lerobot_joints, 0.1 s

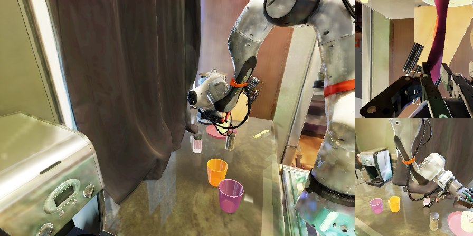R joints -21 20 -8 -125 -82 112 142, 379 -462 178, -36 -88 -32, 93 -37 -2, 22. Camera 235 544 502, 40 -83 -38, -90 -43 -1
{"j1.pos": -20.9, "j2.pos": 20.2, "j3.pos": -8.1, "j4.pos": -124.7, "j5.pos": -82.4, "j6.pos": 111.7, "j7.pos": 142.3, "grip.pos": 25}

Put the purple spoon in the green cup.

{"j1.pos": -21.2, "j2.pos": 21.5, "j3.pos": -8.1, "j4.pos": -124.4, "j5.pos": -82.8, "j6.pos": 113.1, "j7.pos": 143.9, "grip.pos": 0}
